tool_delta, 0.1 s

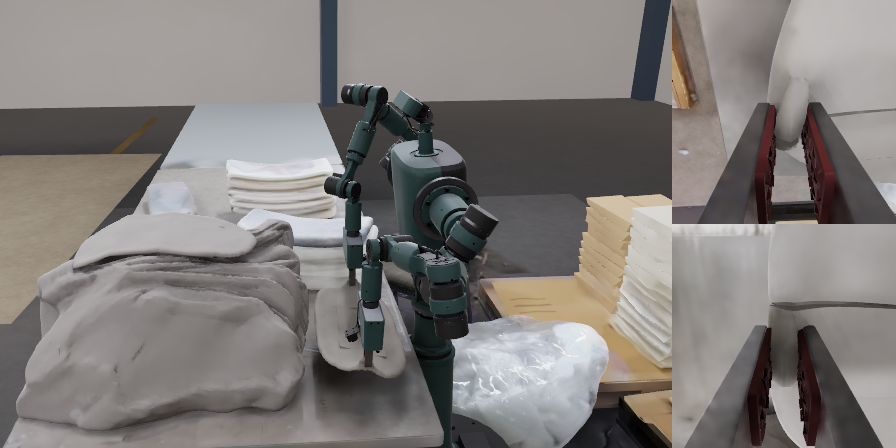R 48 817 1754, -1 100 -1, 8 -1 -100, 9. L 75 820 1320, -2 100 0, -8 0 100, 10. Camera 971, 0 34 94, 100 0 0

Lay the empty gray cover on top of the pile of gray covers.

R497498487500499500491 L501502489500499500490
